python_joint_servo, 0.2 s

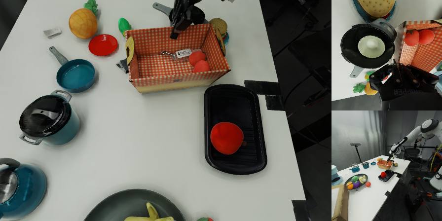R joints -71 47 33 -100 -5 154 -26, 579 -432 77, 39 11 -91, 27 93 23, 6. Camera 816 0 536, -20 -40 -89, -90 43 1
arm.servo_j([-1.235, 0.824, 0.583, -1.743, -0.085, 2.680, -0.451])
arm.gripper.move(0.006)

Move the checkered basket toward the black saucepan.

arm.servo_j([-1.235, 0.821, 0.580, -1.747, -0.087, 2.678, -0.446])
arm.gripper.move(0.003)
